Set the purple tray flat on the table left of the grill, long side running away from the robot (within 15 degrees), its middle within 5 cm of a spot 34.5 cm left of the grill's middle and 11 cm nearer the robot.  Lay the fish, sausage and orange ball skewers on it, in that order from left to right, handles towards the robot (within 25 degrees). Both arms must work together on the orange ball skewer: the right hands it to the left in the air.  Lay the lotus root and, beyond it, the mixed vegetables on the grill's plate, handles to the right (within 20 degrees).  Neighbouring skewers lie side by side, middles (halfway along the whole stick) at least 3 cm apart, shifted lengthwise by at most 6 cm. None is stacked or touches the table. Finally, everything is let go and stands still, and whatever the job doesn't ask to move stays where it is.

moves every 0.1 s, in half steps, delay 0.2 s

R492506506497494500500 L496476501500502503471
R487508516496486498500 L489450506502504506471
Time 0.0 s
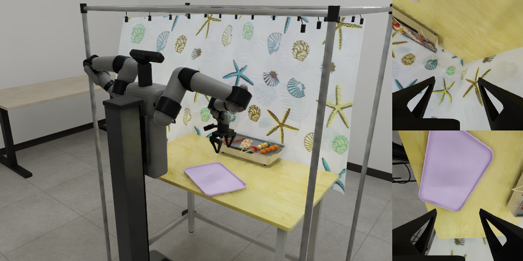C520 R533674658501600501565498576089e541588582 L462661717549562562413540528090e373573690

R478514520495480497492 L489430509503506507484
R479514525493478495492 L487424513505506509500
R474516526493478495495e505498550 L488422510505506509500
R485508523497484497500e502490537 L491448508504502505500
R484504528499484498494 L501444507504502502500
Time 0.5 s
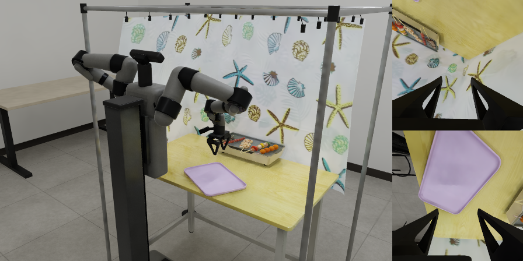C520 R528679660503600495554503584081e542590589 L459647719547565560412533533060e365567675

R484508531496480495494 L502440499501504504500
R473516527493476495500 L505420509507504502500
R478510520496482498500 L501446507505502503500
R485508523496482498494 L505446506505500503500
R482512522495480497494 L507442502503500503500
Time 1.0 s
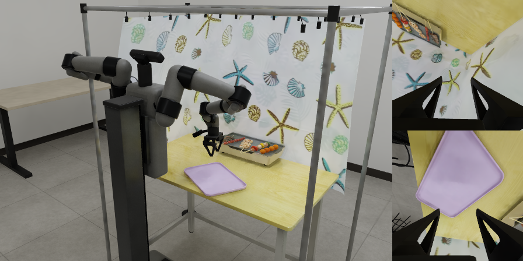C520 R522683665506599492541505591075e543591599 L460631721548563561412531537060e359567661

R475516523492478496500 L513422507507502502500
R479508522496482498500 L507452502
R482510525496480498494 L511458494
R476516524492476496494 L517450486499500506500
R473518524492476496500 L524436488505502506500
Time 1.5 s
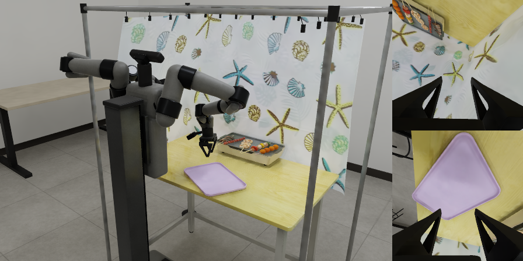C520 R517686669509599488527509596067e542594608 L462619721547564562412531535060e358568659

R467516529495474497494 L530450473503500507500
R473518530493474495494 L535458464502498509500
R473518524492476496500 L536456468504496505500
R474514526492476496494 L539458469504492502500
R474516526493476495494 L543468458501490504500
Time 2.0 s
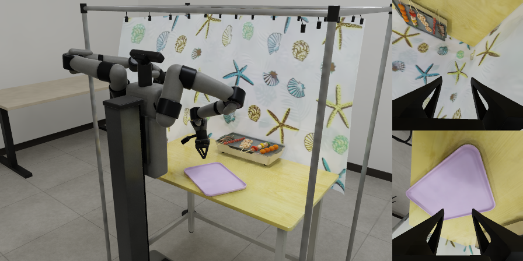C520 R510692674515597483508516598058e540597618 L470606715543565562410525536060e361563663

R473516527493476495500 L548468451502492506500
R483508517496484498500 L529478472504494502500
R478514523493478498494 L509490492
R468524531488470494494 L498494507
R458526534489466493491 L497496505e505490478
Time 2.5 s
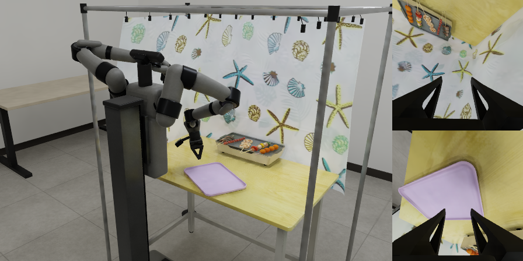C520 R505696679520596480492522597049e536600629 L478601706539566564408522533060e369554668

R457522530492470496494 L497496505e506486475
R470518524493476498500e470502545 L502486506506498498500
R487508516496486498500e480492529 L502492506
R490506513496490498494 L497502505
R488506517496488498494 L497502503
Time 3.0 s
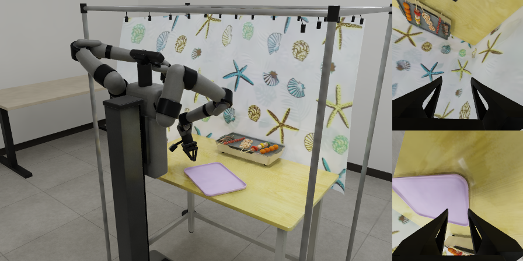C520 R497702684528593478472530591040e530603639 L478600706538566565408522531060e369553665

R484508513496488498500 Le507486474
R488506507496490498500 Le509486472
R492506506496490498500 L503492500
R496504508497492497500e485490517
R495504507497492497500e484488518 L497504500
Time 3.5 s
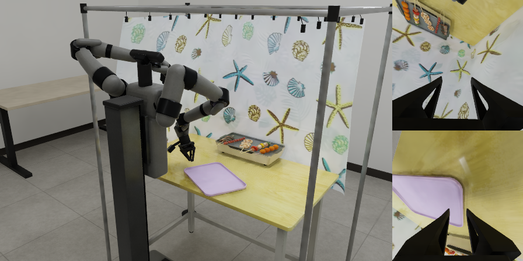C520 R494703687530593478466532588034e526603643 L478600706537566566407522531060e370552663

R492502509499492498500 L497504500
R494500515500492500500
R496500508 L500504500
R501500504
hold
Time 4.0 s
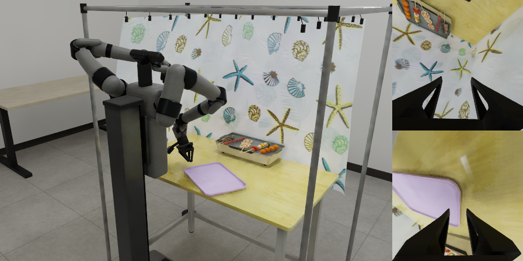C520 R492705688532592478462534586034e524603646 L478600707537565566407522531060e370552662

hold
hold
R501500504
hold
hold
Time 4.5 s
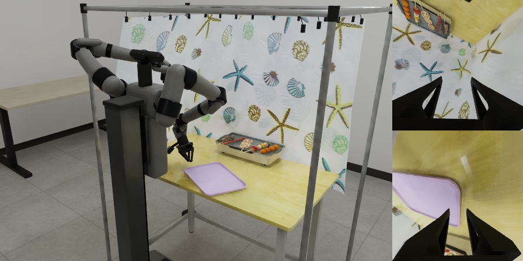C520 R492705688532592478462534586034e524603646 L478600707537565566407522530060e370552662

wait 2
R502504499
R502506499
R503510497
R503512497
R502512496
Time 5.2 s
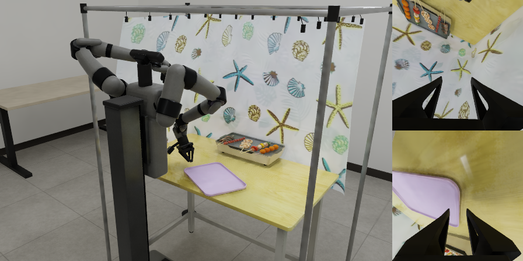C520 R493705689533592478462534586034e524603646 L478600707537566566407522530060e370551662

R500510497
R502510499
R502512499e494498505
R502512496e494498505
R499506496
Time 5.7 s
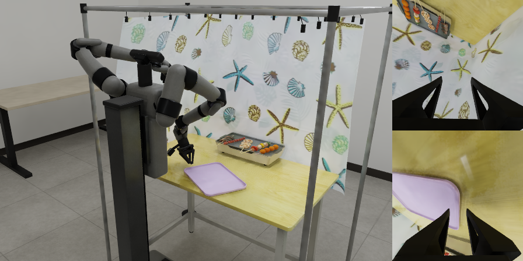C520 R493708688533592478462534586034e523604646 L478600707537566566407522530060e370551662

R500504500
R502508499
R500508497
R499510496
R497510497
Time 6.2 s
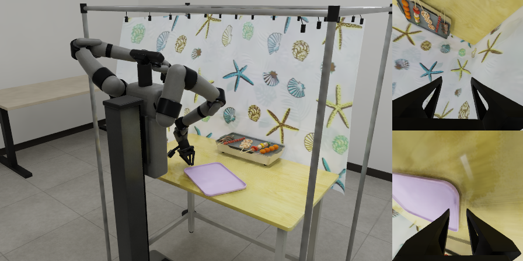C520 R494710688533592478462534586034e523605647 L478600707537566566407522530060e370551662

R500512497
R499512498
R499512498
R499510498
R500510500
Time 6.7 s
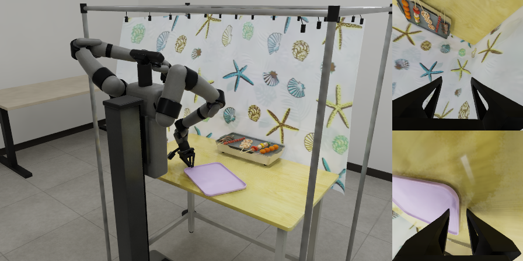C520 R494713687532592477462534586034e522606647 L478600707537566566407522530060e370551662

R500500500
hold
hold
hold
R502500499500500500467
R500502500500500500467
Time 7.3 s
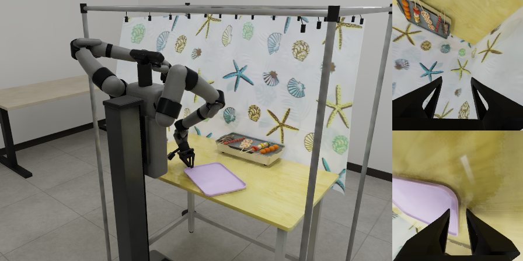C520 R494713687532592478462534586033e522607647 L478600707537566566407522530060e370551662

R500502500500500500481
R498498501
hold
hold
hold
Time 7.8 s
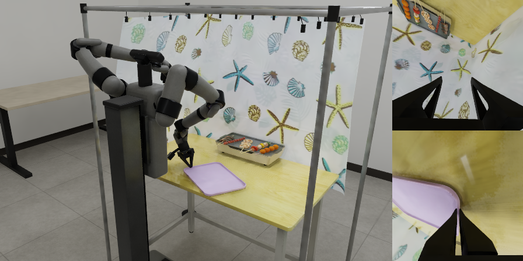C520 R493712687532592478461534586004e522606647 L478600707537566566407522530060e370551662

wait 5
R499490498
R497482500
R478484502502484499496
R459490500499472498496
R443496500499464498496
R434496504500460500496
R437496507502460499496
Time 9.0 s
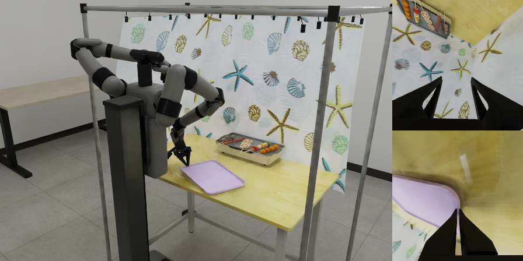C520 R485710687534592483448533579004e520605649 L478600707537566566407522530060e370551662

R441496509500462497496
R441496509500462497496
R445498511500462497496
R453500512500462497496
R453500512500462497496
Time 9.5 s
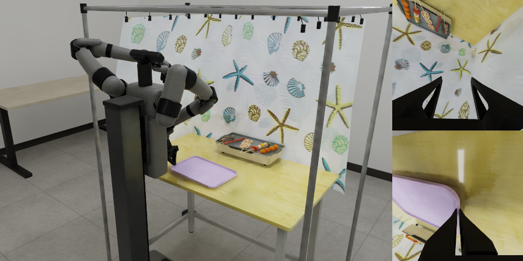C520 R469710688537593497424532556004e512605655 L478600707537566566407522530060e370551662

R453500512500462497496
R454500516502462499496
R460500517502464499496
R464500516502464499496
R470500517502462499496
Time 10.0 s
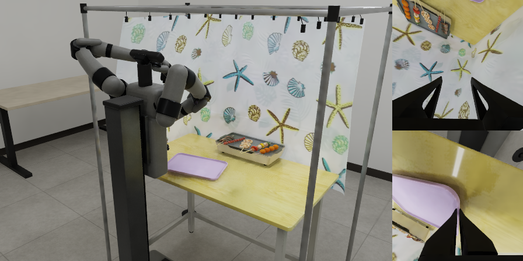C520 R457710691537593509410533528004e504604659 L478600707537566566407522530060e370551662

R475498520503462497496e488504504
R483498524503462497496e494504502
R486500521502464499496
R491498528503464500496
R496498527502464499496
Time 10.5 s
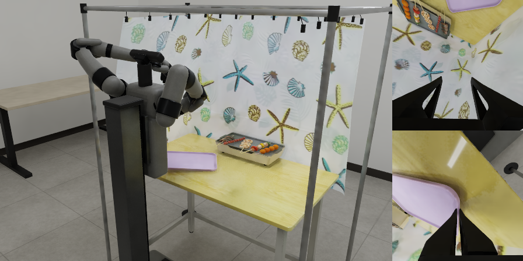C520 R451710694532593521406533495004e500604661 L478600707537566566407522530060e370551662

R507498531502464499496e500494500
R514500530503462497496e506496498
R517498530502464499496
R522498531502466499496
R530498540503466497496
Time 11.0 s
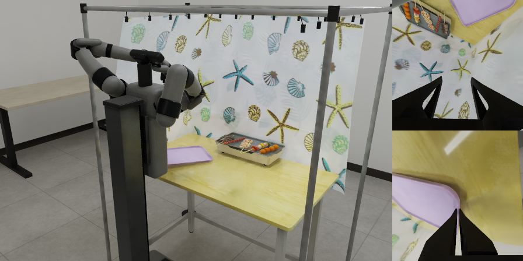C520 R450710700521593531413532463004e499601662 L478600707537566566407522530060e370551662

R535498546503464497496e506490498
R551500551502464496496e512492496
R557500552502466499496
R543498537503482497496
R549498530503488497496
